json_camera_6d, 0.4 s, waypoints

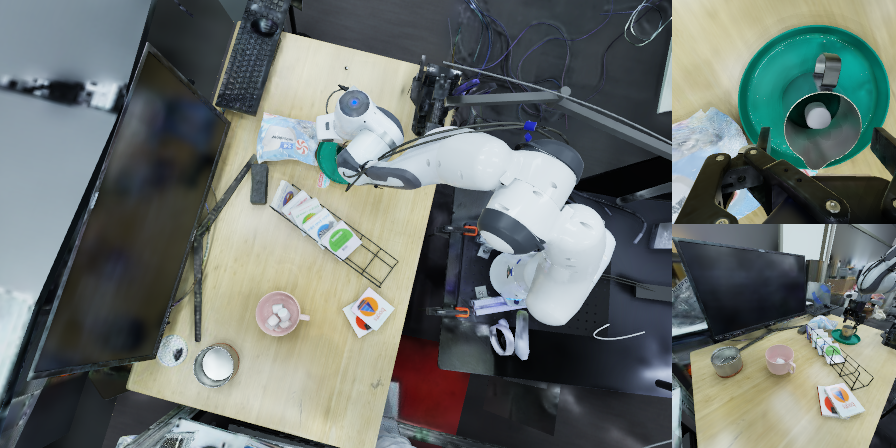R 31 -225 1353, -2 13 99, 73 68 -7, 88. Camera 1406, 0 -13 -99
{"arm": {"position": [0.031, -0.225, 1.353], "rotation": [0.679, -0.726, 0.108, 0.734, 0.676, -0.072], "gripper": 0.088}}

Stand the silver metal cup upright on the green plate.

{"arm": {"position": [0.036, -0.230, 1.306], "rotation": [0.678, -0.728, 0.100, 0.735, 0.673, -0.088], "gripper": 0.088}}
